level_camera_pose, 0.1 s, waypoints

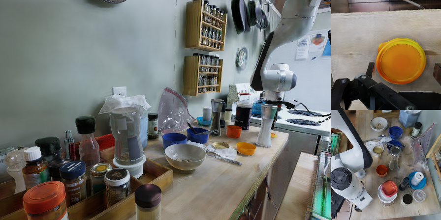R 561 290 880, -1 100 1, -72 0 -69, 87. Camera 314, 0 21 98, 100 -2 0
R640572470499600501428500431087

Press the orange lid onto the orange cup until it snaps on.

R641573470500600499427500431088
